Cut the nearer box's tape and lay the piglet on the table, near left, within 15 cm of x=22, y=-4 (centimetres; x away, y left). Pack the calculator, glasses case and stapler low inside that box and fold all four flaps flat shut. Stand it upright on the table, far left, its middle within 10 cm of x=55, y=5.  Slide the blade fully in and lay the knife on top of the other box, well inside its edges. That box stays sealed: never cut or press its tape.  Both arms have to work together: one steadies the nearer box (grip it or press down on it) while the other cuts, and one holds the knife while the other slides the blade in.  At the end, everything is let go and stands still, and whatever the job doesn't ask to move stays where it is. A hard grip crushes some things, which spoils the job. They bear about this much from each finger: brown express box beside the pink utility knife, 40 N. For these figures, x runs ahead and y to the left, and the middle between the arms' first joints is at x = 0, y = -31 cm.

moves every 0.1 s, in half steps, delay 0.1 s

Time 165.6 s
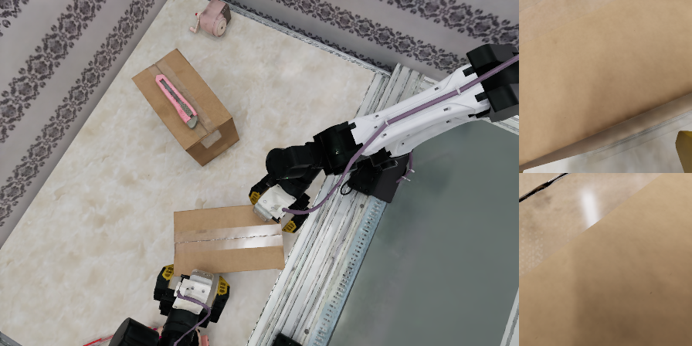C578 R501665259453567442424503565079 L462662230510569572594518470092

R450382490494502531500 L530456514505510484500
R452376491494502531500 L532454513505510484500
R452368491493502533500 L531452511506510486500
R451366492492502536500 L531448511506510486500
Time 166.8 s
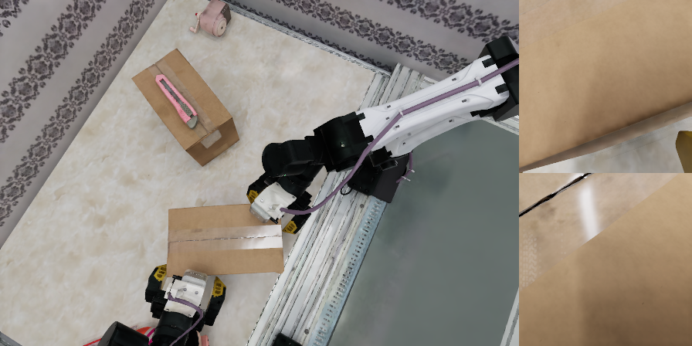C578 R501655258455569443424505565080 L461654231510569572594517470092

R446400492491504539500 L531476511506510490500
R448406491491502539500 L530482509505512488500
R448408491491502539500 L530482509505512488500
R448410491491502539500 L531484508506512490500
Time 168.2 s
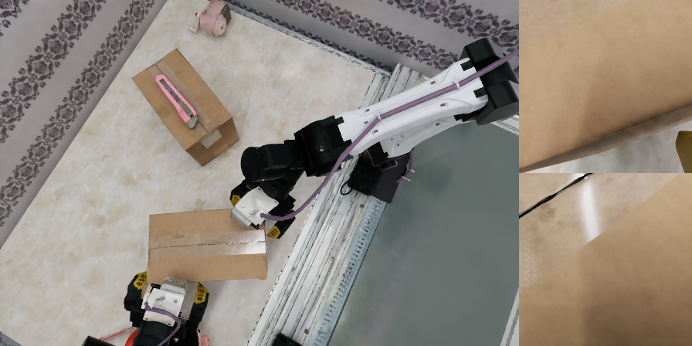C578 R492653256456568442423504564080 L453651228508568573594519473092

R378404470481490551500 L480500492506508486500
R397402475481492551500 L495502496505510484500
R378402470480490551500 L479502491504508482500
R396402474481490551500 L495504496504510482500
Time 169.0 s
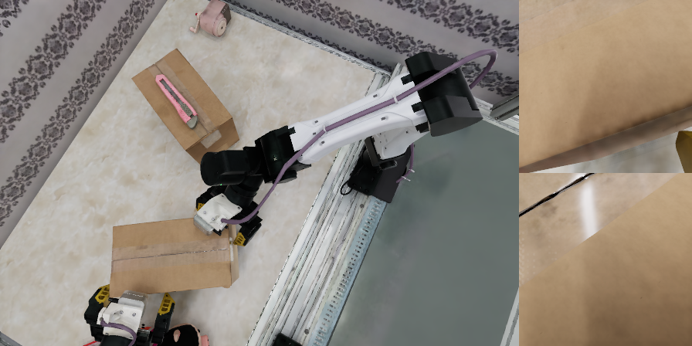C578 R473654251455562436420505560080 L435651222504567574595520477092

R388402471480490551500 L487508493506506477500
R395402472481490549500 L495510496506506477500
R378404467477488551500 L479512491505504475500
R370408464476488549500 L472512490505504475500
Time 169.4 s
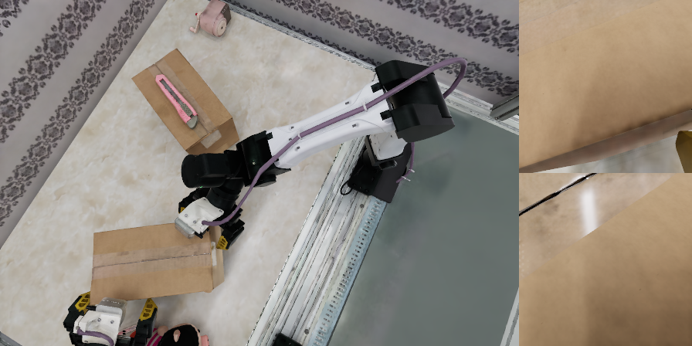C578 R463654249455559433419505559080 L426650220502567574596520480092

R392406471478488548500 L492512497505506475500
R407404474480490547500 L507512501506508472500
R406406473479488545500 L504512498505508470500
R383408467477488546500 L481512494505504470500
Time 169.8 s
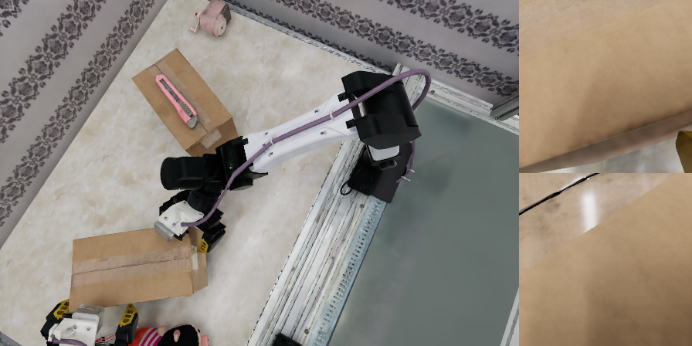C578 R454655247454555430418505557080 L418650217500567574596520482092

R384412469479490545500 L484516495507504471500
R388418469478490543500 L484518495506504469500
R388420469478490539500 L482518496506504468500
R394420470478490539500 L486516499506504469500
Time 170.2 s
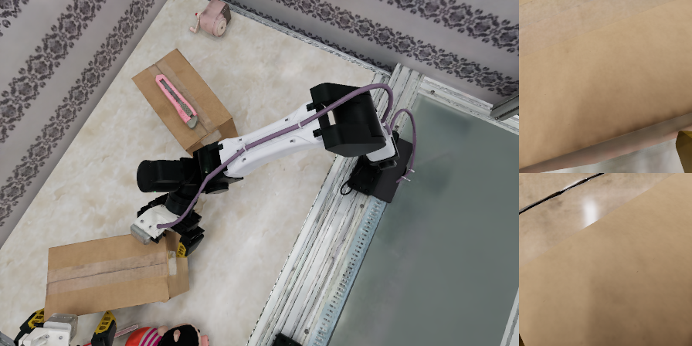C578 R441655244454548425416505554080 L405650213497567574597520486092

R396424469478490536500 L485520497506504469500
R399430467478490535500 L483522498507502467500
R409430473480492531500 L493522504507504467500
R418440473480492526500 L498526505506504465500
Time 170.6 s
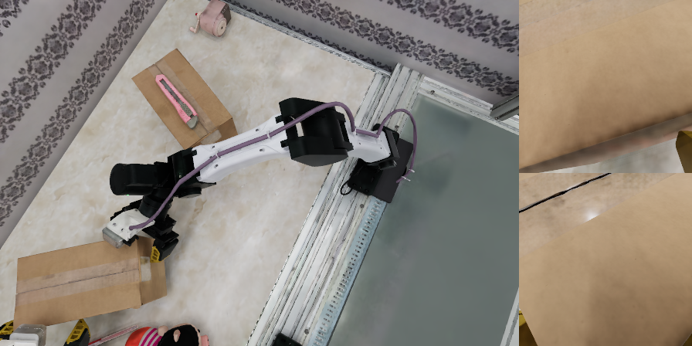C578 R427655240454541421414503552080 L392649209493567574597522489092

R422444473482492521500 L501526506507504462500
R414446471483492523500 L489524506506504465500
R416452470483492523500 L485528506507504467500
R438454476485494524500 L500534513508506469500
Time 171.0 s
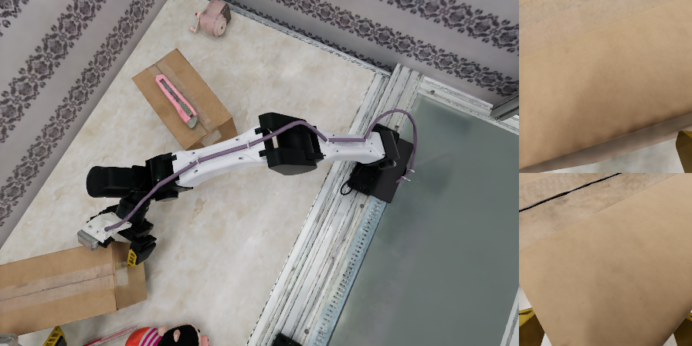C578 R414655238454534418413502549080 L381648205489567573597524492093

R460454480487496523500 L517540520508508469500
R481452485491496521500 L535544527508508469500
R485448485492498524500 L537542528508508473500
R488458486492498524500 L538550530508508473500
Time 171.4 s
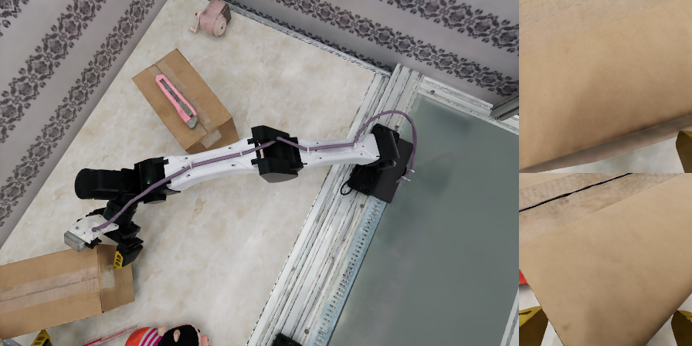C578 R408656237454530416412501548080 L375649203488567573597524493093

R488466486493498526500 L537552532508510476500
R487484489493498526500 L540546533507510478500
R485490490493500526500 L540546533506510481500
R487500489496500522500 L542548532504510482500
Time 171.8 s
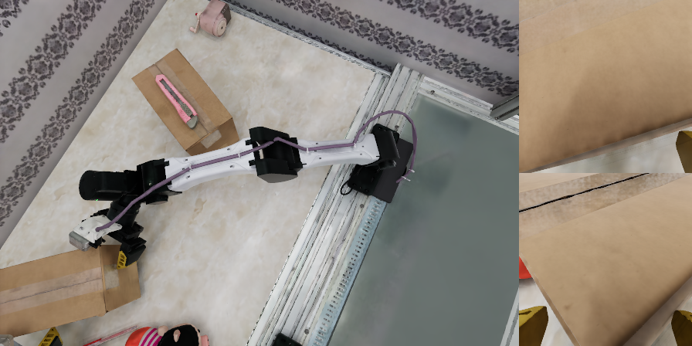C578 R408661236455531416412503548080 L375658203491567573598519494093

R485500490495502521500 L541538530503510485500
R485498492497502520500 L541520530502510487500
R486506491499502516500 L545524530502510483500
R487506493500504513500 L545524530501510481500
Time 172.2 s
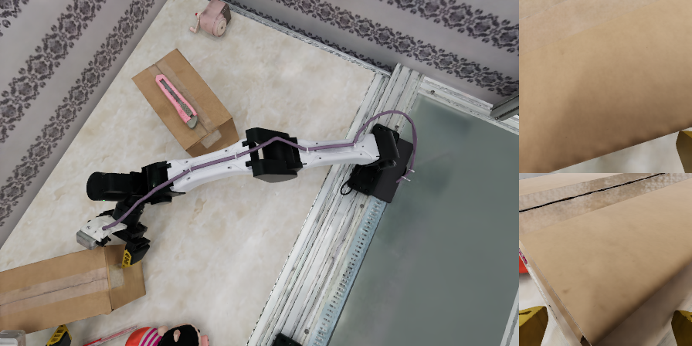C578 R409664236456528415412504547080 L375663203492567574598519494093

R489506492500504513500 L544524529500510479500
R493508495502502512500 L539524522498508483500
R497508499503502510500 L533524514496506488500
R504510503506502506500 L529524507494504492500
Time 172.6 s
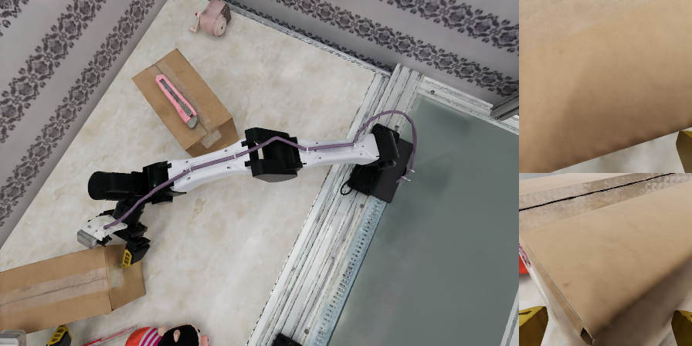C578 R409664236456527414411503546080 L375663203491567574598520494093

R508510507505502502500 L527522499490502494500
R513506516 L530518489490502489500
R518496525505500502500 L531512477488502490500
R527476542504500507500 L542490464489502488500
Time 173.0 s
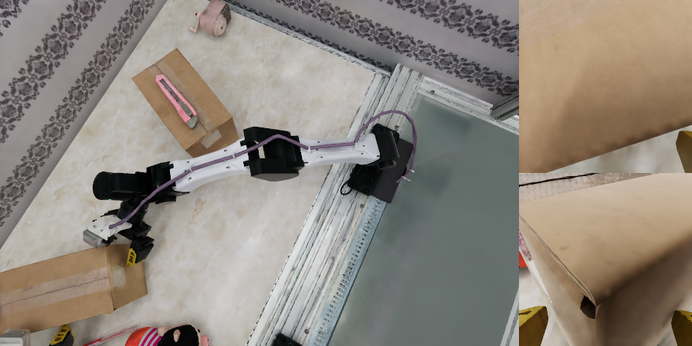C578 R410667237457528414411503546080 L376663203491567574597521493093

R534452556502500512500 L554470449491500482500
R527444551500500513500 L553468454491500482500
R523438547499502516500 L545454456491498487500
R523446535500502513500 L539446466492498493500
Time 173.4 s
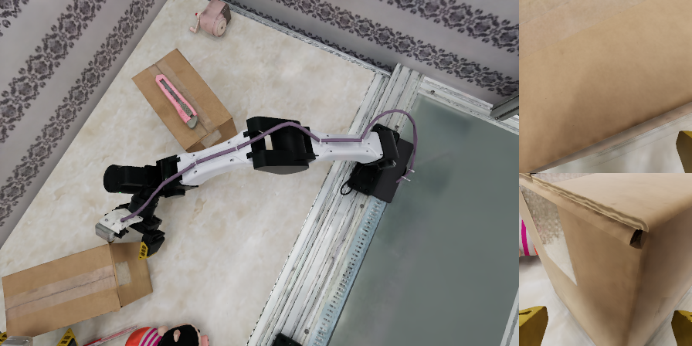C578 R416666241457529414411504546080 L381661200495568573598517491093

R532464526502500508500 L535444472493498495500
R527468522501500506500 L532444474494498497500
R521470523501500506500 L528450476494498497500
R518472522 L525460475494498497500
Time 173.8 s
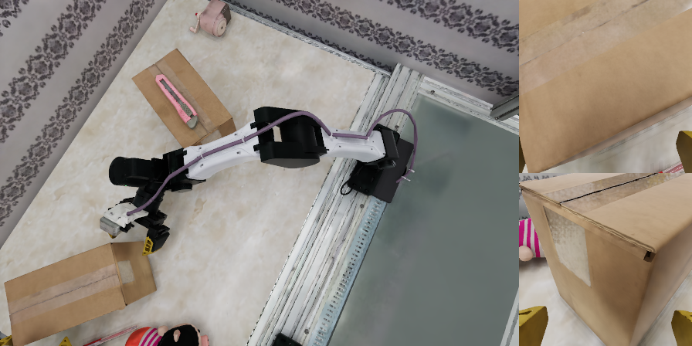C578 R421662243457529415411503546080 L384654199495569573598517490093

R515474524501502506500 L524468476494496494500
R513474525 L522470477494496494500
R508476523501502506500 L518476479495496496500
R505480522502502504500 L511476478495496498500
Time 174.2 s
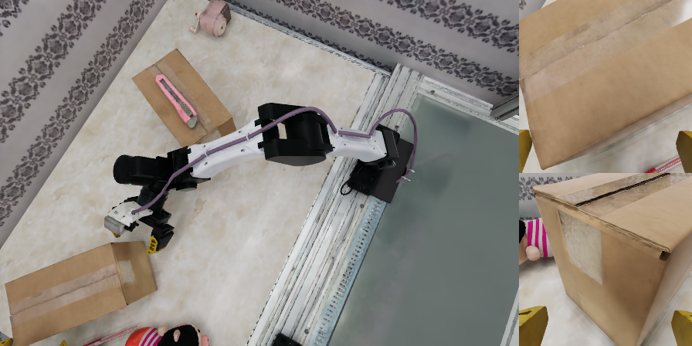C578 R423661244457529414411503546080 L385651198496569573598516490093

R503484523 L506476477495496503500
R504488520503502501500 L503478476495496503500
R504490520 L503482476495496503500
R504490520 L503484476494496501500
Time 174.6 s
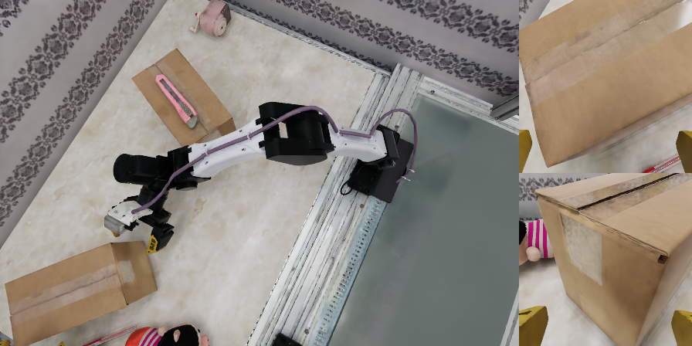C578 R423660244457528415411502546080 L386649198495569573598518490093

R504490520 L504486478494496501500
R504490520 L504488478496496500500
R504490520 L504490478495496498500
R503490519 L506490477495496498500
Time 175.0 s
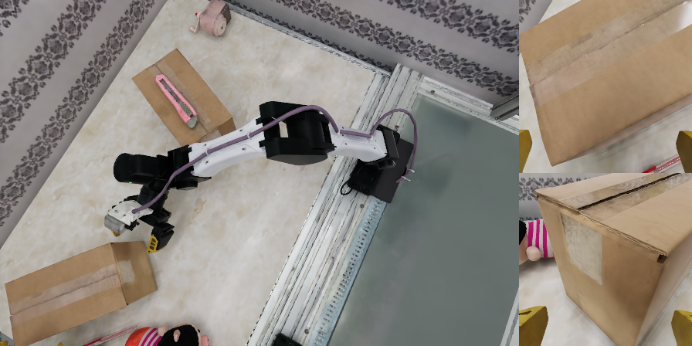C578 R424660244456528415411502546080 L385648198494569573598519490093

R502496512 L505492479495496498500
R505504504 L505498484495498498500
R505510497 L503502492
R505510497 L503502496
